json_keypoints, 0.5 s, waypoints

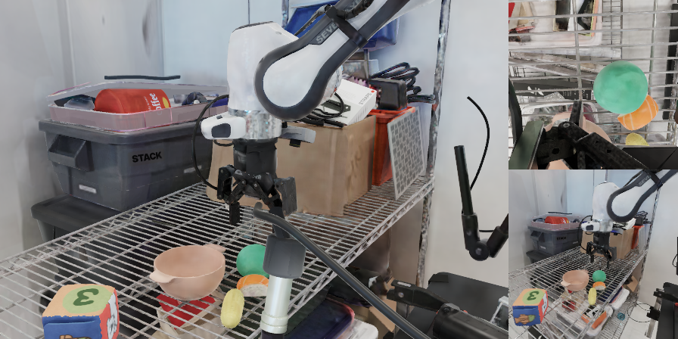R 627 -135 92, -1 0 -100, -100 1 1, 88. Camera 148 540 447, 56 -78 -28, -81 -58 0
{"arm": {"points": [627.9, -135.0, 212.2, 681.3, -135.5, 92.0, 573.2, -134.6, 92.5]}}

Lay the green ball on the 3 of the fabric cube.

{"arm": {"points": [630.1, -134.5, 145.2, 683.4, -134.5, 24.9, 575.4, -134.1, 25.6]}}
